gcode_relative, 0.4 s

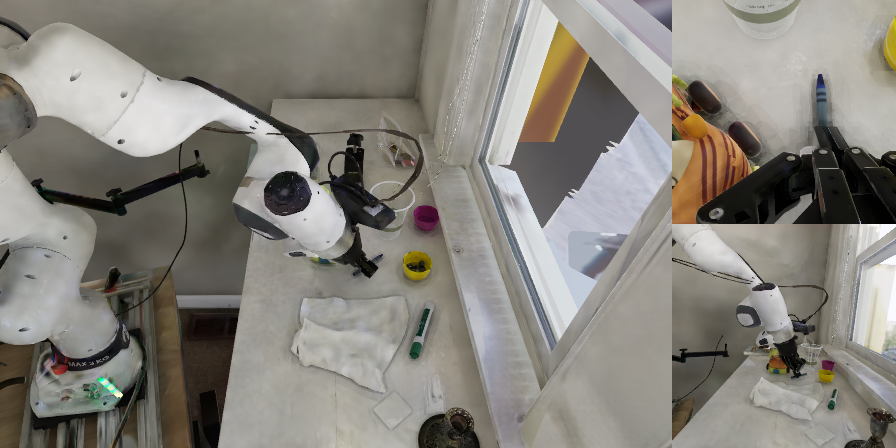R 547 -50 17, 46 20 -86, 37 -93 -2, 6. Camera 300 -603 742, 22 67 -71, 95 -32 0

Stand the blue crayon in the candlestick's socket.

G91 G1 X0.2 Y-17.3 Z64.9 A-5.9 B2.7 C2.8 S0.0
